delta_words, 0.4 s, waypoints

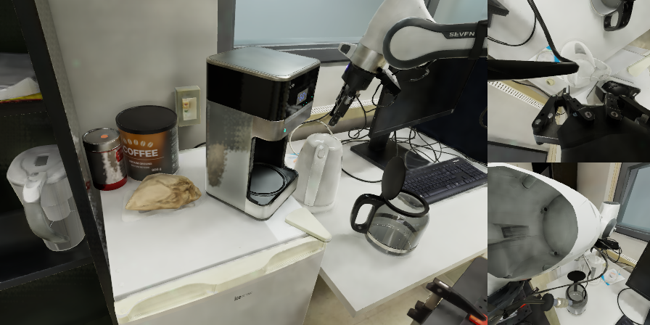R 287 356 815, -26 96 8, -29 0 -96, 64. Camera 659, 4 54 84, 100 -7 0

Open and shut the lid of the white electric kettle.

R left 17 down 17 near 5 tipnear 4 cw 3 tipleft 4 open 1
